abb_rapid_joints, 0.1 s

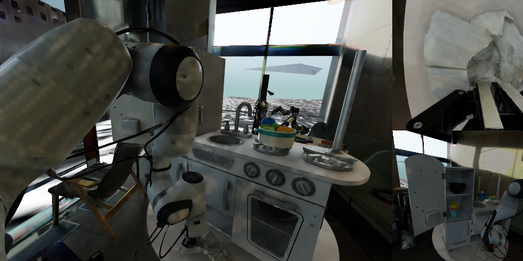R joints -15 41 10 -138 23 189 63, 478 -58 57, 17 3 -99, 98 -9 16, 11. Camera 20 -301 660, 85 47 -24, 49 -87 3
MoveAbsJ [-15.3,41.1,9.9,-137.8,22.7,189.3,62.7], vmax, fine, tool0;
g_MoveTo 11.1;

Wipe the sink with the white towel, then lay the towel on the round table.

g_MoveTo 0.0;
